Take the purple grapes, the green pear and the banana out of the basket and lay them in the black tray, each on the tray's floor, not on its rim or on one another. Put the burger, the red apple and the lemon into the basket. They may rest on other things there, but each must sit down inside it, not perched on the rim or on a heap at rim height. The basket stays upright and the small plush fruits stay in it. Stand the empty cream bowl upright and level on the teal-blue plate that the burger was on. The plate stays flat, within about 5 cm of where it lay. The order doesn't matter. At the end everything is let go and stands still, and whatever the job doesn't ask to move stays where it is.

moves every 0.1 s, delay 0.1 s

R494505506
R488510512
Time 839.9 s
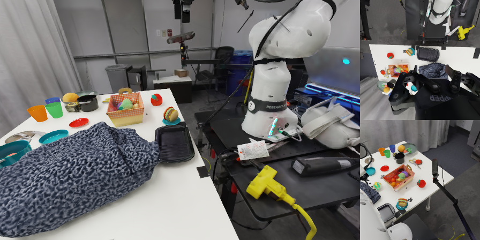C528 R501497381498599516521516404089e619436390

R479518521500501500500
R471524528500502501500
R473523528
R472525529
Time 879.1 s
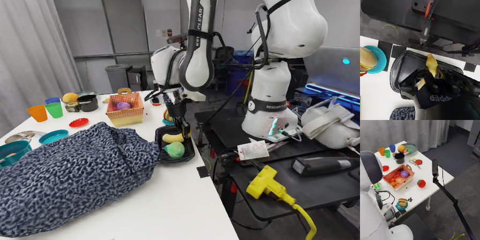C528 R501599386519598502541494409027e540433383

R483505503
R483504503
R483504503
R483504503
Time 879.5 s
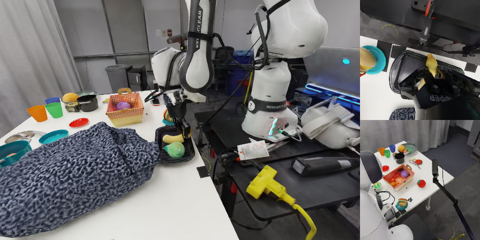C528 R501600386519598502542494409026e539434383

R486504503
R490503503
R495502503
R498500502
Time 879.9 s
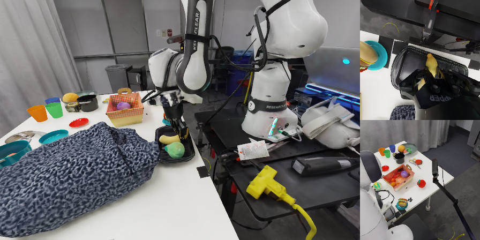C528 R497601386517598503542496409026e537435383

hold
R501498500
R501498499
R501498499
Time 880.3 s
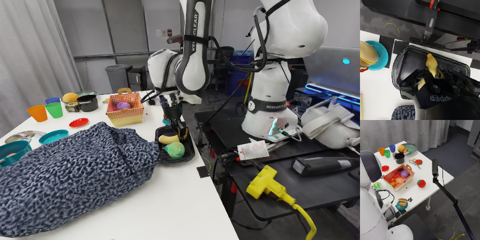C528 R497601387517598503542496409026e536435383

R501498499
R501498499
R501498499
R501498499
R501498499
R501498499
R501498500
R502498500
R502499500
R502499500
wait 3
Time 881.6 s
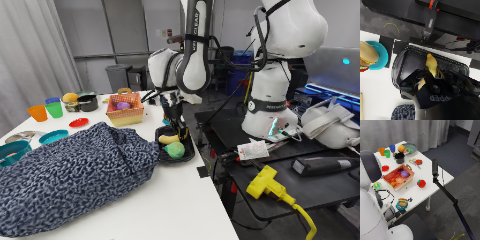C528 R497601386517598503542496409026e537435383

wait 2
R500500500500500500523
R500500500500500500523
R500500500500500500523
R500500500500500500515
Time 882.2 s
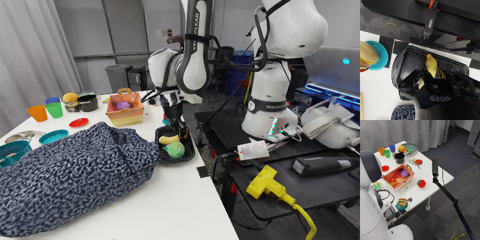C528 R497601386517598503542496409038e537435383

R500500500500500500506
hold
hold
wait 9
R498491500500500500531
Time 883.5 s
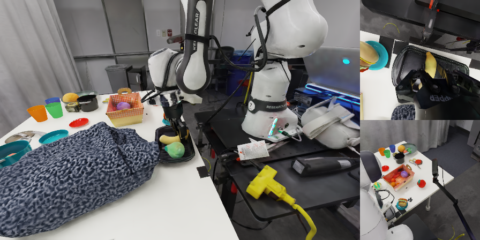C528 R497601386517598503542496409049e537435383

R497481500500500500531
R494465500500500500529
R493451500500500499519
R483441507501500500510
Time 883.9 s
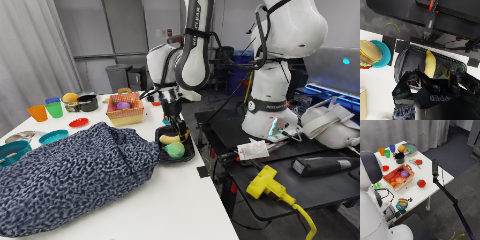C528 R495596387517599504541496409075e542432384

R473435513502500501500
R466449522505500502500
R463464528507499503500
R463480532509499502500
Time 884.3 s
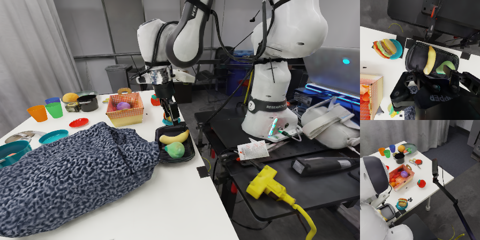C528 R488580390513599506541500409080e555427385

R474492526507500500500
R472498528507500500500
R467501531507500500500
R461502535508500501500
